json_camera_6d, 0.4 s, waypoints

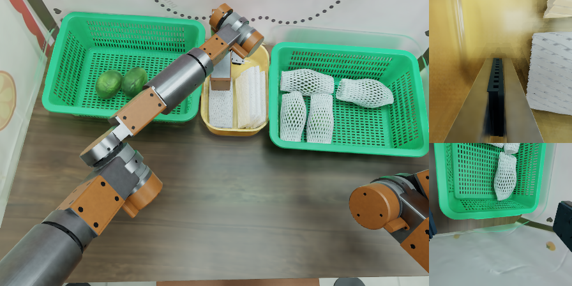R 429 -56 615, -20 -15 97, 1 -99 -15, 88. L 18 -194 918, 2 10 99, -2 99 -10, 0. Camera 823, 2 -34 -94
{"right": {"position": [0.429, -0.056, 0.615], "rotation": [-0.980, 0.018, -0.199, 0.012, -0.988, -0.151], "gripper": 0.088}, "left": {"position": [0.018, -0.194, 0.918], "rotation": [1.000, 0.020, -0.023, -0.023, 0.995, -0.101], "gripper": 0.000}}

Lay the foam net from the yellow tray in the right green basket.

{"right": {"position": [0.430, -0.097, 0.619], "rotation": [-0.985, 0.158, 0.065, -0.167, -0.970, -0.176], "gripper": 0.088}, "left": {"position": [0.018, -0.194, 0.918], "rotation": [1.000, 0.020, -0.023, -0.022, 0.995, -0.101], "gripper": 0.000}}
